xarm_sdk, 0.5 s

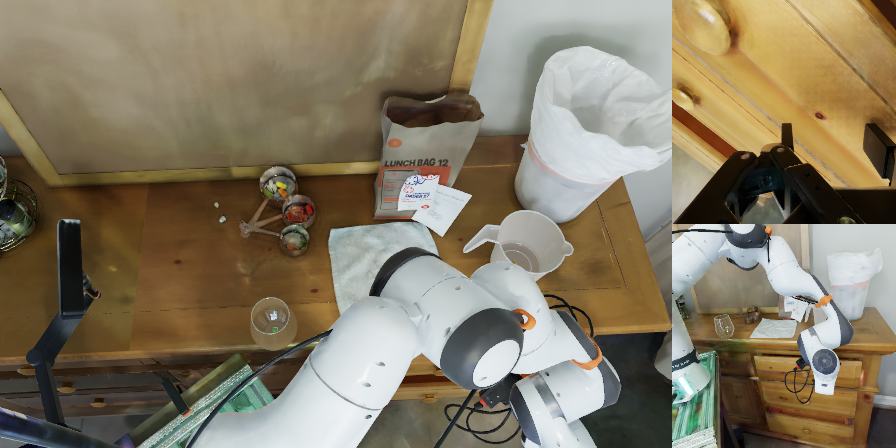R 557 -73 608, 42 56 -71, 87 -2 49, 54. Camera 55 -67 1871, 28 35 -89, 79 -62 0
arm.set_servo_cartesian([557.2, -73.0, 607.8, 145.4, -29.9, 107.4])
arm.set_gripper_position(531)

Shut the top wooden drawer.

arm.set_servo_cartesian([559.0, -71.1, 605.4, 145.2, -29.9, 107.3])
arm.set_gripper_position(533)
